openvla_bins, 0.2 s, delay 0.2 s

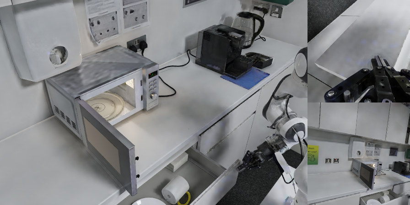R 376 292 1225, -79 60 15, -55 -57 -60, 0. Camera 879, 0 -81 -58

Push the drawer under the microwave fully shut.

107 116 145 127 146 140 0
